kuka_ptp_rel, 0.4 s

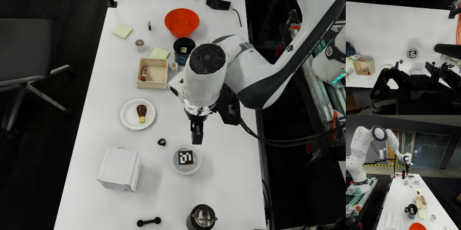R joints 14 26 12 -109 -9 133 35, 571 261 270, 0 -2 -100, 6 100 -2, 89. Camera 659 591 1012, -3 -45 -89, -100 6 0

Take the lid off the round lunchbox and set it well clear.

PTP_REL {A1 4.31, A2 12.87, A3 -0.50, A4 14.94, A5 -0.13, A6 -1.36, A7 3.67}
